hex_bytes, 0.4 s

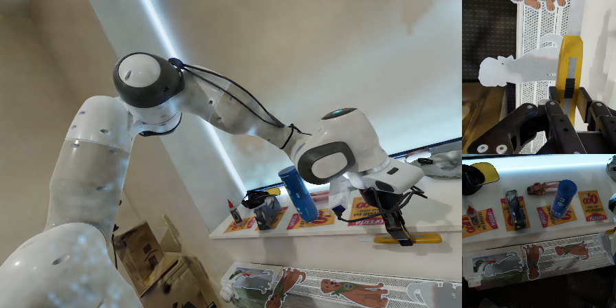R 272 383 444, 9 99 10, 61 -13 78, 25. Camera 400, -2 4 100, 89 45 0

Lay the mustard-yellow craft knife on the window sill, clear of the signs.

459ACD7158117F583BFF1
